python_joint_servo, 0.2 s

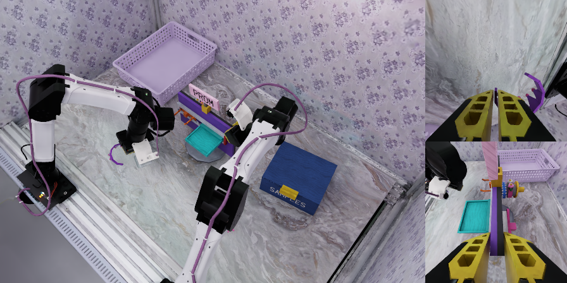R joints 11 129 122 -71 -51 -74, 443 -89 177, -1 78 -62, 100 0 -1, 18. L joints -36 110 78 -76 -5 69, 234 160 54, -21 25 -95, -94 20 26, 4. Camera -68 -481 1057, 42 38 -82, 67 -74 -1
right.servo_j([0.190, 2.245, 2.137, -1.240, -0.884, -1.288])
right.gripper.move(0.018)
left.servo_j([-0.629, 1.920, 1.355, -1.319, -0.081, 1.199])
left.gripper.move(0.004)

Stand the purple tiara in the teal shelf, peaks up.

left.servo_j([-0.629, 1.922, 1.359, -1.319, -0.083, 1.197])
left.gripper.move(0.000)
